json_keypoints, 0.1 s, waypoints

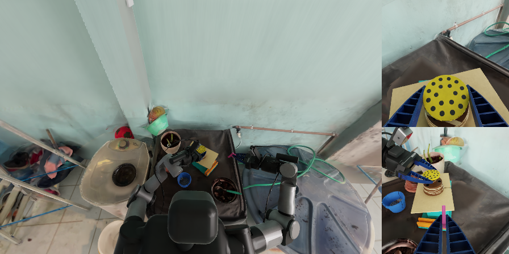R 442 -292 249, 50 78 -38, 84 -54 0, 5. L 521 -89 188, 64 -64 -42, -71 -71 0, 61. Camera -51 -15 1063, 67 0 -75, 2 -100 1
{"right": {"points": [382.7, -385.7, 293.8, 432.1, -285.4, 248.5, 452.9, -298.6, 248.6]}, "left": {"points": [443.8, -11.9, 238.2, 492.3, -117.7, 188.2, 549.6, -60.6, 188.5]}}

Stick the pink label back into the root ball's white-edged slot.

{"right": {"points": [382.4, -386.2, 292.8, 433.9, -287.1, 247.7, 450.7, -297.9, 247.6]}, "left": {"points": [443.8, -11.9, 232.6, 506.9, -103.1, 182.6, 535.2, -74.8, 182.8]}}
